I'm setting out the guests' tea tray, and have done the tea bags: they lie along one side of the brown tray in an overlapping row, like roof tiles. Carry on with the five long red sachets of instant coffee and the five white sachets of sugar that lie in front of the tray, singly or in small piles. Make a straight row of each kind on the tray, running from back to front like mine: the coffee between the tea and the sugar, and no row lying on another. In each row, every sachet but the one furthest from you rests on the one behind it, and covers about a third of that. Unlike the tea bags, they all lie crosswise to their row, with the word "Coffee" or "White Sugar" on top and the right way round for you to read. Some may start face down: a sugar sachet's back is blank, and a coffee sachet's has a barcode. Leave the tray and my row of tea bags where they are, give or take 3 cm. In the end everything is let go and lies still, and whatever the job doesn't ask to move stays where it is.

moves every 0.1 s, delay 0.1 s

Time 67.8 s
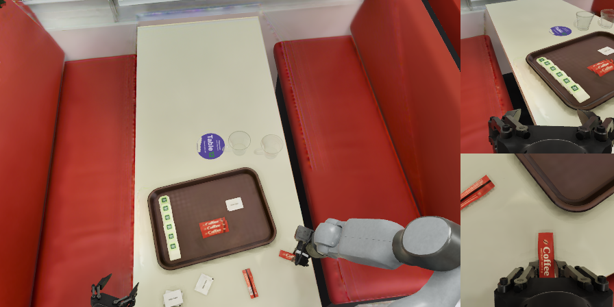C560 R549828333482598509532497595024e600674296 L419800313524557579596500471090e414754170

R500500500500500500493
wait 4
R500486500502496500476
R500472500504493500490
R488471506504493500490
R476477510504493501490
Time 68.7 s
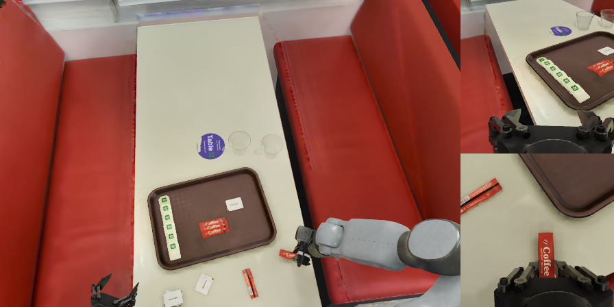C560 R549822333481598511525494597024e600670294 L419800313524557579596500471090e414754170

R469480510504492501490
R481487505503495500490
R479492506503495499490
R471494509503494500490
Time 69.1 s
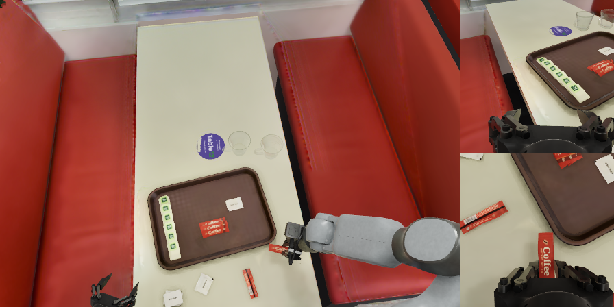C560 R539816336479597514517490598024e597666294 L419800313524557579596500471090e414754170

R463494510503492500490e486503512
R476497507503495500490e492504508
R475498507503495500490
R470499508503494500490
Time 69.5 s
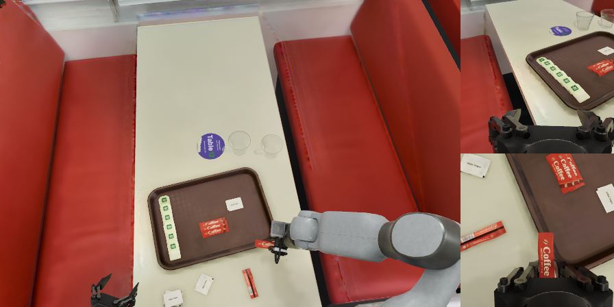C560 R528814340478596516509485598024e592666298 L419800313524557579596500471090e414754170

R464498511504493500490
R476500507502495500490
R476501507502495499490
R470501510503494499490
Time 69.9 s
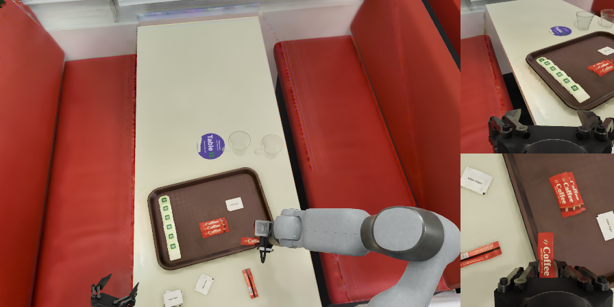C560 R517813343477595519501481598024e585667302 L419800313524557579596500471090e414754170

R463501510504492500490e484512514
R476501507503495500490e495512509
R475503506502496500490
R470504510503494499490
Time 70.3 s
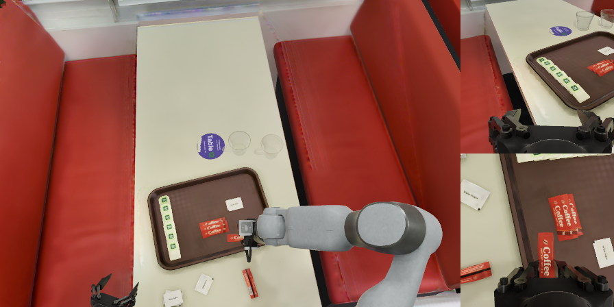C560 R506814346475595521493477597024e579671306 L419800313524557579596500471090e414754170

R464505511504493499490
R475504507503495500490e493515510
R478509505503495500490e497521510
R477513506503496500490
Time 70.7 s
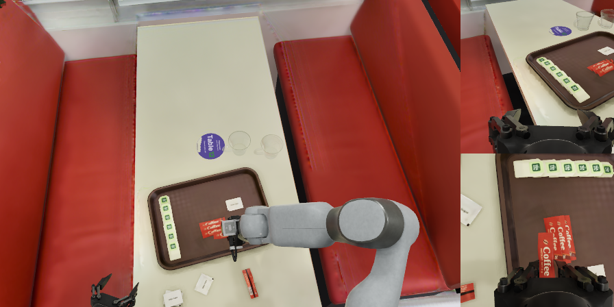C560 R494815350474594524484472595024e572675310 L419800313524557579596500471090e414754170

R477513505502495499490
R481511504502495499490
R486508504502497500490e499518506
R493510501501498500490e507520505
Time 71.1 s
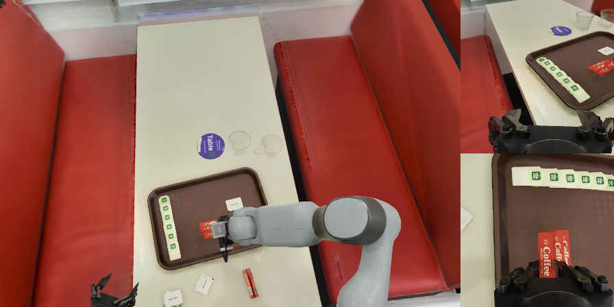C560 R486819352474593526478468592024e567681314 L419800313524557579596500471090e414754170

R498511499500499501490
R501510499
R501508500501499500490
R502507501
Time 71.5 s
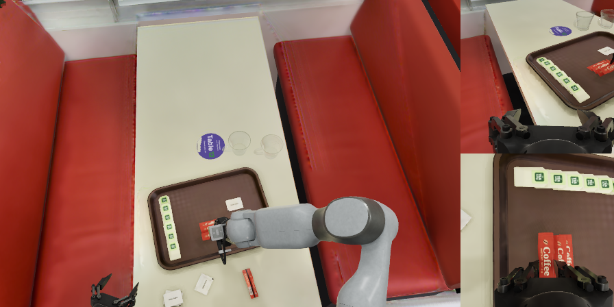C560 R485823352472592526476467591024e569686315 L419800313524557579596500471090e414754170

R502507500e506511502
R501507500501499499490e507512502
R500506499
R500505500
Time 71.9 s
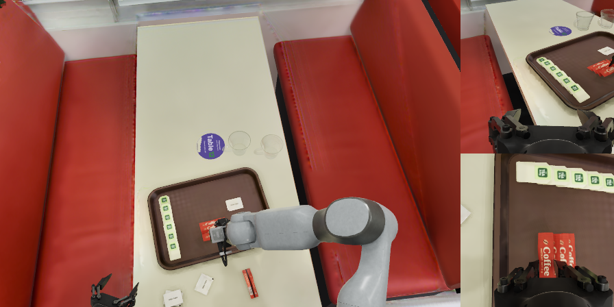C560 R485825352473592527474466590024e570689316 L419800313524557579596500471090e414754170

R501502501
hold
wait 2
R501501500500499500514
R501501500500499500512
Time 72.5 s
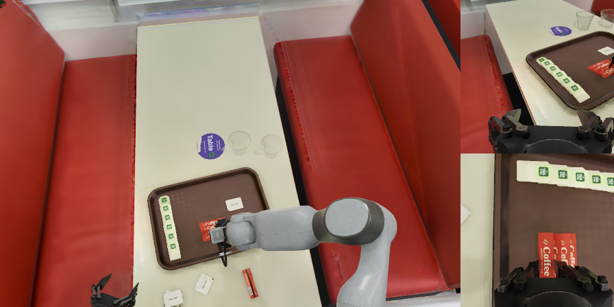C560 R485826352472592527474466590025e570690316 L419800313524557579596500471090e414754170

R502501500500500500510
hold
hold
hold
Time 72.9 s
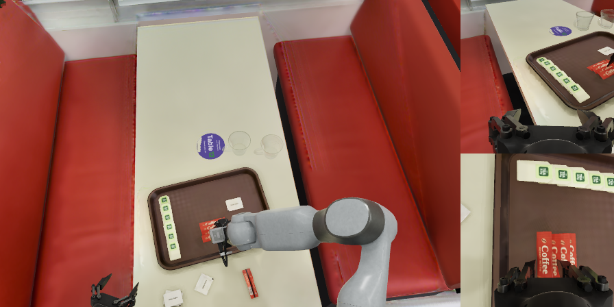C560 R485826352472592527474466590035e570689316 L419800313524557579596500471090e414754170

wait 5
R500487500500495497500
R500474500501489495500
R500470502504485494505
R505476497503484492505e499479493
R509484490502483492500e504486494
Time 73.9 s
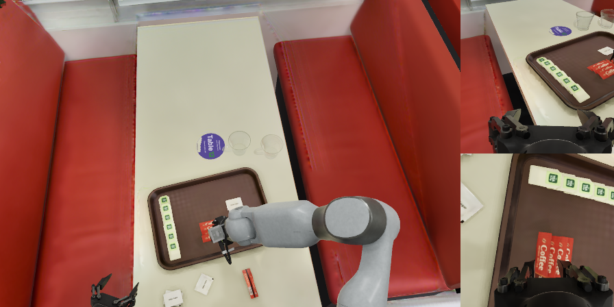C560 R487819351475594524456467584037e568681314 L419800313524557579596500471090e414754170

R508486489502483494500
R511490486502484494500
R513492486502484493500e506490494
R513494484501483493500e509495496
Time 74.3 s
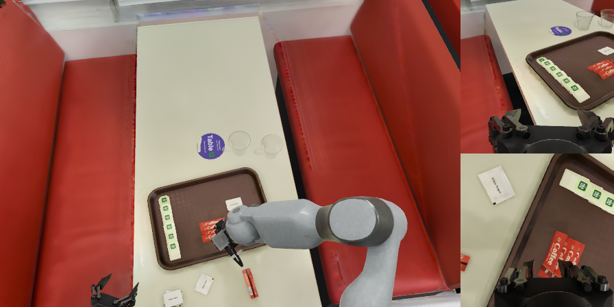C560 R492815345479596521434471569039e569675311 L419800313524557579596500471090e414754170

R510494485500483495500
R511495485500483494500
R513496486501483493500e507496496
R512497485501483494500e511500497
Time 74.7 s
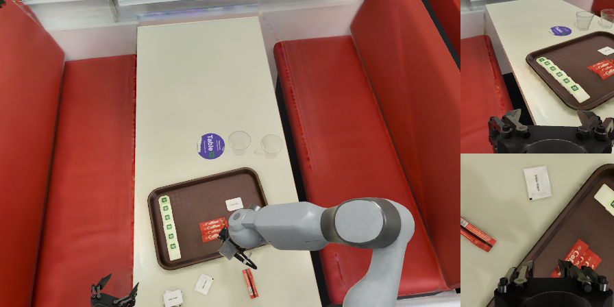C560 R498813339484597516416478549039e570672310 L419800313524557579596500471090e414754170

R509498483499484496500
R512499483499483495500
R514498485500483495500e508499497
R513499484500483495500e511503498
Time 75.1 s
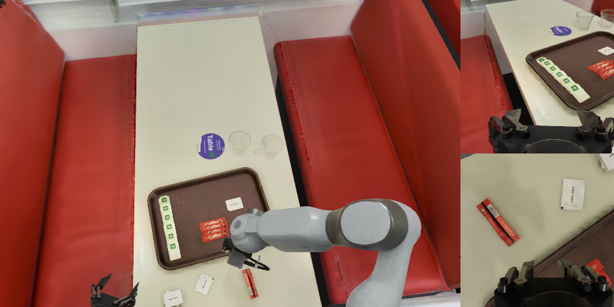C560 R504813332488599512404485525039e573671308 L419800313524557579596500471090e414754170

R510500483499483496500
R510502483498483496500
R512502485498483495500e507503499
R508500492499490497500e510508501
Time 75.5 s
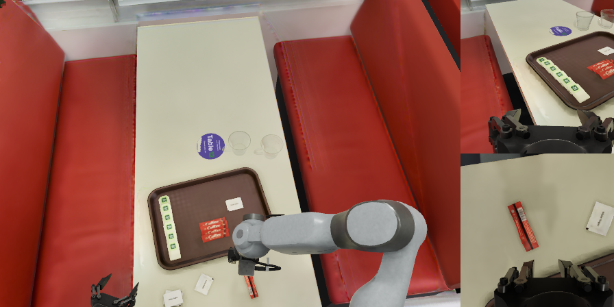C560 R510813326492599508400492500039e575671308 L419800313524557579596500471090e414754170

R503501491499492499500
R505503490499490498500
R506503490499490498500
R504501495499494499500e509509501
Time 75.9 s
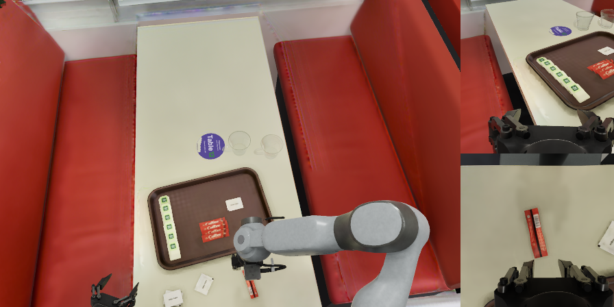C560 R512814322495600505401496485039e577673308 L419800313524557579596500471090e414754170

R503502497499495499500e510511502
R500504496499495500500
R501503497500495499500
R501503497500495499500
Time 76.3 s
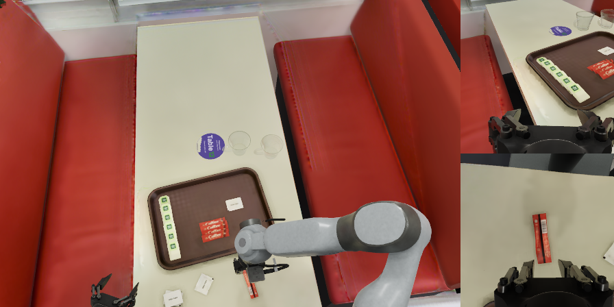C560 R514816321496600504403497477039e579676309 L419800313524557579596500471090e414754170

R501503496499495499500e505510502
R502504496499496499500e507511502
R500503497499496500500
hold
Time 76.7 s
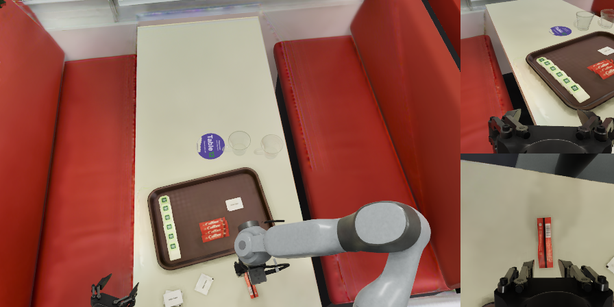C560 R515817319498600502405499470039e580678309 L419800313524557579596500471090e414754170

R498500501
R498500502e503504500
R498500502e503504500
R498499501
